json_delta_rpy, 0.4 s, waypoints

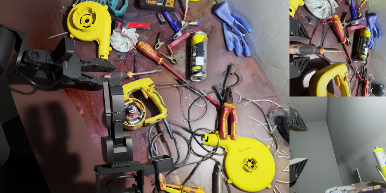R 309 -68 262, 40 88 25, -17 34 -93, 60. L 339 52 29, 76 -27 -59, -34 -94 0, 38. Camera 275 -280 778, 15 27 -95, 87 -49 0

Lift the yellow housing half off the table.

{"right": {"position": {"x": 0.0, "y": 0.0, "z": -0.2}, "rotation": {"roll": 0.0, "pitch": 0.0, "yaw": -0.1}}, "left": {"position": {"x": 0.8, "y": 3.5, "z": 18.5}, "rotation": {"roll": 0.1, "pitch": 0.0, "yaw": -0.1}, "grip": 0.36}}
